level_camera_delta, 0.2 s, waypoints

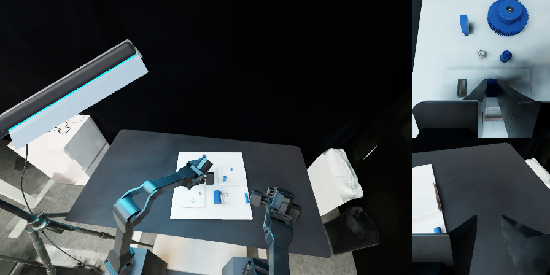R 302 741 304, 32 64 70, 92 -3 -39, 29. L -45 831 446, 0 87 50, 100 0 -1, 9. Camera 861, 1 75 66, 100 -1 0

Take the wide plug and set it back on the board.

R488499502502495497501 L500494500500500500491
